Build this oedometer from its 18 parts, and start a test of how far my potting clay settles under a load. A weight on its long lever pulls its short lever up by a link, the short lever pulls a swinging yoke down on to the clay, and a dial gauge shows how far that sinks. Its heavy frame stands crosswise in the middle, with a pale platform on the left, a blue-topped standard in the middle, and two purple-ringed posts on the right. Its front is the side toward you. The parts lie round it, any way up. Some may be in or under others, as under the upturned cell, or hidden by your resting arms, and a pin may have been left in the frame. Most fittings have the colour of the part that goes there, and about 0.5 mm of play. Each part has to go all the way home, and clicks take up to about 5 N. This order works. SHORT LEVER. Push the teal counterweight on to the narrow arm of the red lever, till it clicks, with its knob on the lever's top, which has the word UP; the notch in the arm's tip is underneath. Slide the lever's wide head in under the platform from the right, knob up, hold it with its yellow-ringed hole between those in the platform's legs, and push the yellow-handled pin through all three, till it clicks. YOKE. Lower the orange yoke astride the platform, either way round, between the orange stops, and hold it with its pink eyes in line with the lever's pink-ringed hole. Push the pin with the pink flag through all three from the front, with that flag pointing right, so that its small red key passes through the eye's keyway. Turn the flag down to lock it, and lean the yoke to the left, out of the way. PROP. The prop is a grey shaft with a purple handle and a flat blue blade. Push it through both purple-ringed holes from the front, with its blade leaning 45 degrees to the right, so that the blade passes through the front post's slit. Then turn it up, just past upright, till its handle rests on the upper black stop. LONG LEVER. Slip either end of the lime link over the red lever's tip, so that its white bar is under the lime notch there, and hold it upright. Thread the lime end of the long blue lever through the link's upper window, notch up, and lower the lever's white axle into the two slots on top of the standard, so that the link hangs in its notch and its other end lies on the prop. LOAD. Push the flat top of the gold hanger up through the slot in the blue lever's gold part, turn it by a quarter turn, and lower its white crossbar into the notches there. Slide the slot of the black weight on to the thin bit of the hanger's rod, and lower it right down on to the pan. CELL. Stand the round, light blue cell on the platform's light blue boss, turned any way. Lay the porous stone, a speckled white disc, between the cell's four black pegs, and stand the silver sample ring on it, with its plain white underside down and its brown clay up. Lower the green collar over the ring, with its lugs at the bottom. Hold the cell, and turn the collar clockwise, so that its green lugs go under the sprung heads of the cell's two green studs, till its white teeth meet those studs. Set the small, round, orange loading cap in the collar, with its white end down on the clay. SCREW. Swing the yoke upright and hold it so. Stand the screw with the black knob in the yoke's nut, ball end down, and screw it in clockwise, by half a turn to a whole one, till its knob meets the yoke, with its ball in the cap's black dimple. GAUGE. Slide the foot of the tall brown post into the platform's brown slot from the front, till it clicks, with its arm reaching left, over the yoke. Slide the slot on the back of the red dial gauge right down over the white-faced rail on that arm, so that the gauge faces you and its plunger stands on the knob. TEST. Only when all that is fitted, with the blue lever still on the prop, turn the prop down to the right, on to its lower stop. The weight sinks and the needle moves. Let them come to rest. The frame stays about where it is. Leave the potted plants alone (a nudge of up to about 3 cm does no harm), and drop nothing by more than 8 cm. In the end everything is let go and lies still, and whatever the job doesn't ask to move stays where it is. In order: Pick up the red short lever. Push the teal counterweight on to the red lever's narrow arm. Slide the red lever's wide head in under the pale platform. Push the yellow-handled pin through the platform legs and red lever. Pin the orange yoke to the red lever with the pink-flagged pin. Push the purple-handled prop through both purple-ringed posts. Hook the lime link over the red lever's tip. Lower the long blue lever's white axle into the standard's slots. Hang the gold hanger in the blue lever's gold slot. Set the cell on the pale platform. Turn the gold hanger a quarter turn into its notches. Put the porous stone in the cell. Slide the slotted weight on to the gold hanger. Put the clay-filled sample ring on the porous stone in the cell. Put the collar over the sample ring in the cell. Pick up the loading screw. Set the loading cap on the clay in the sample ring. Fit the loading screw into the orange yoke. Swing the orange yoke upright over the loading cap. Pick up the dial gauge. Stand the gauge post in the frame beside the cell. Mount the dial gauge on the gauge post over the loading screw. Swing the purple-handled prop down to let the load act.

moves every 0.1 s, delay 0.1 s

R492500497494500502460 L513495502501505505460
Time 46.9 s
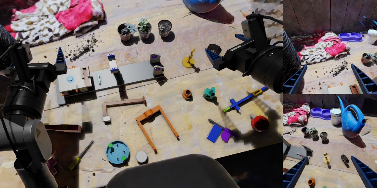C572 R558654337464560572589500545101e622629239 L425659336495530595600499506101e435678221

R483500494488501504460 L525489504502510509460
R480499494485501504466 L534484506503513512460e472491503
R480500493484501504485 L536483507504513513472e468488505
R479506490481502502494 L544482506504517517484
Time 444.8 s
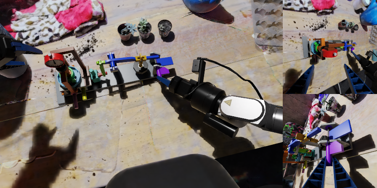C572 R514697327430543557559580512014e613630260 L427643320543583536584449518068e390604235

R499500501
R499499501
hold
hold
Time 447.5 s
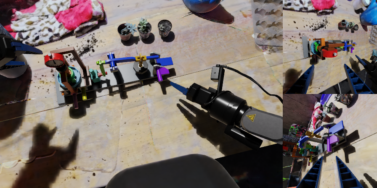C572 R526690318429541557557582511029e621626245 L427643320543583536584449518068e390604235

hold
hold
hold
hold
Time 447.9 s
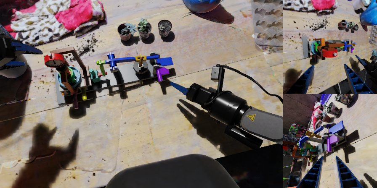C572 R526690318429541557557582511029e621625245 L427643320543583536584449518068e390604235

hold
hold
hold
hold
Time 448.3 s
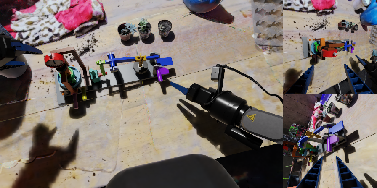C572 R526690318429541557557582511029e621625245 L427643320543583536584449518068e390604235

hold
hold
hold
hold
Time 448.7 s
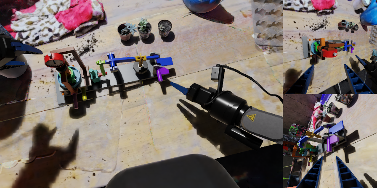C572 R526690318429541557557582511029e621625245 L427643320543583536584449518068e390604235

hold
hold
hold
hold
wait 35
done
